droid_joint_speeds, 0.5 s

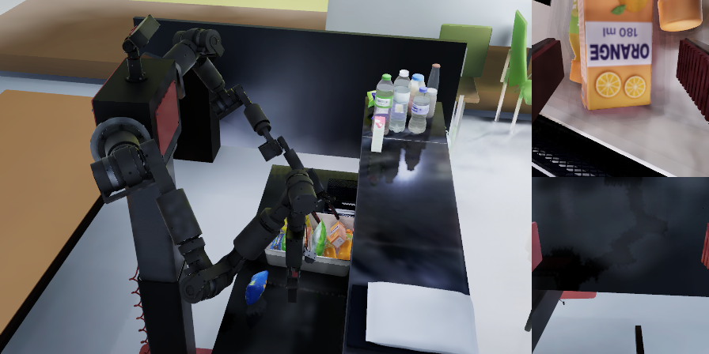R joints -70 61 126 -110 44 141 16, 449 -440 379, 1 1 -100, -4 -100 -1, 86. L joints 69 77 -49 -75 -6 35 17, 554 224 92, 55 -34 -77, -83 -10 -55, 64. Camera 488 -1562 1513, -8 82 -56, 99 10 0

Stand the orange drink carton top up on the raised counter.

[0.00, 0.00, 0.00, 0.00, 0.00, 0.00, 0.00, 0.00, -0.08, 0.08, 0.01, 0.23, 0.01, -0.10, 0.00, 0.30]
